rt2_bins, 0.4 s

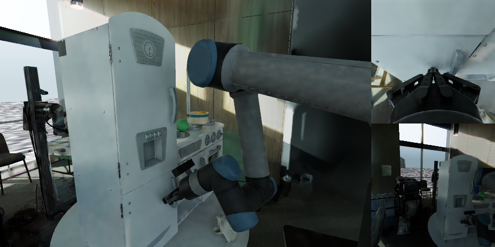R 603 -92 -180, 78 -14 -61, -18 -98 0, 1. Camera 303 447 207, 38 -91 -17, -92 -38 -1

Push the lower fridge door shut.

0 131 127 128 128 128 128 255
